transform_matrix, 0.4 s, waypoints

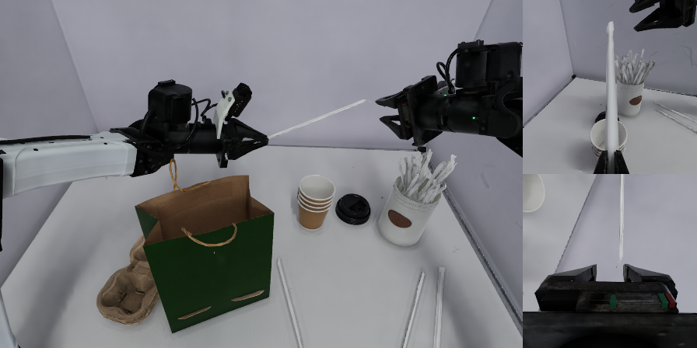R 400 -219 366, 78 45 -43, 28 37 89, 31. L 389 12 296, 27 -95 -17, -96 -27 0, 5. Camera -149 14 676, 75 -1 -66, 2 -100 3
right matrix: -0.558 0.277 0.782 0.400 0.813 0.369 0.450 -0.219 -0.164 0.887 -0.432 0.366; gripper: 0.031
left matrix: 0.046 -0.962 0.270 0.389 -0.167 -0.274 -0.947 0.012 0.985 -0.001 -0.173 0.296; gripper: 0.005

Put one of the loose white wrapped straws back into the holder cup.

right matrix: -0.576 0.281 0.767 0.411 0.805 0.359 0.473 -0.200 -0.142 0.890 -0.433 0.367; gripper: 0.030
left matrix: 0.048 -0.962 0.269 0.389 -0.168 -0.273 -0.947 0.012 0.985 0.000 -0.175 0.296; gripper: 0.003
